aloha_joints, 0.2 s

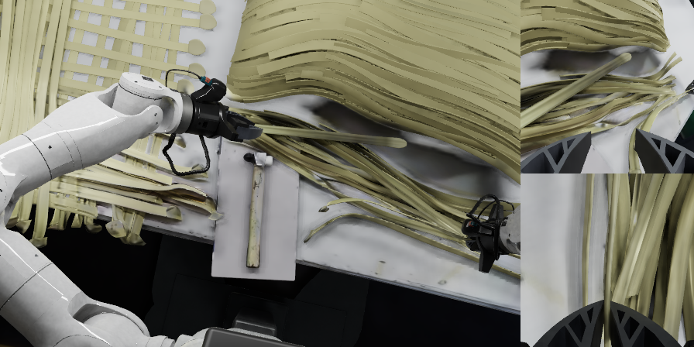R joints 35 -33 -88 -86 41 -4 42, 339 -445 83, -3 12 -99, 99 -10 -4, 3. L joints -18 -33 40 -99 -120 29 -20, 450 92 243, 20 -76 -61, -50 -62 61, 42. Camera 157 13 1246, 20 4 -98, 21 -98 0
[-0.317, -0.568, 0.703, -1.722, -2.096, 0.510, -0.354, 0.47, 0.607, -0.570, -1.536, -1.497, 0.724, -0.062, 0.730, 0.03]

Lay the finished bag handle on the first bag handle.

[-0.296, -0.760, 0.788, -1.585, -1.907, 0.482, -0.445, 0.48, 0.607, -0.570, -1.536, -1.497, 0.724, -0.062, 0.730, 0.00]
